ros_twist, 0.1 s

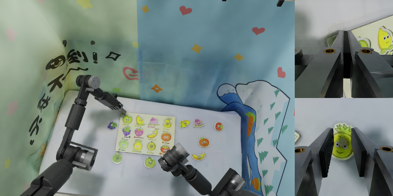R 328 -122 52, 23 -30 -93, -79 -61 0, 22. L 615 189 24, 0 -50 -87, -26 -84 48, 0. Camera -11 32 1316, 49 2 -87, 7 -100 1

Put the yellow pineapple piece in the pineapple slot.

right_twist: {linear: {x: 0.006, y: 0.002, z: -0.065}, angular: {x: 0.00, y: 0.00, z: 0.00}}
right_gripper: {position: 0.024}
left_twist: {linear: {x: 0.000, y: 0.000, z: 0.000}, angular: {x: 0.00, y: 0.00, z: 0.00}}
left_gripper: {position: 0.000}
